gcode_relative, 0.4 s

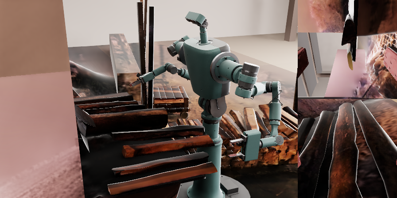R 314 -416 126, 93 0 -37, -11 -95 -29, 86. L 70 417 20, 100 0 1, 1 0 -100, 69. Camera 961 1676 823, -32 -88 -34, -94 34 0

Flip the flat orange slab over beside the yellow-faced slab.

T2 G91 G1 X-6.9 Y-75.7 Z3.6 A0.3 B0.1 C-2.4 S68.6
